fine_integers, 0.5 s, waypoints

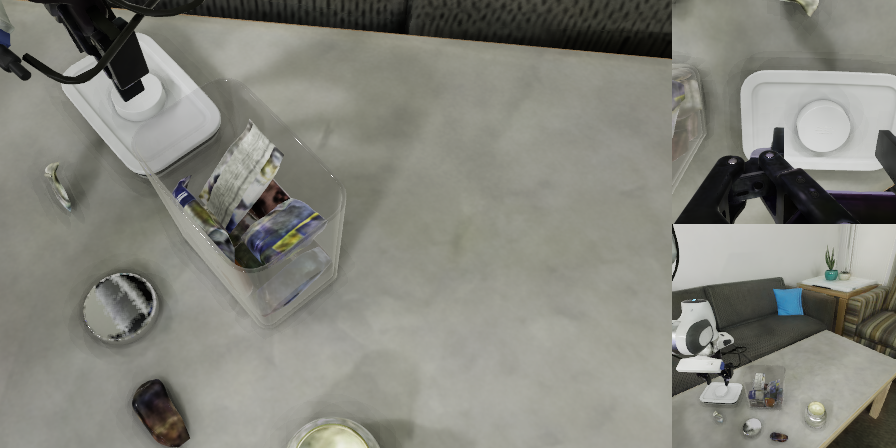R 494 210 97, 1 2 -100, -62 78 1, 70. Camera 681 -205 579, 2 45 -89, 100 -5 -1
49393,21034,9707,-10246,29500,286,6971

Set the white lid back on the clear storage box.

50221,22276,3491,-10185,29738,-8,6959
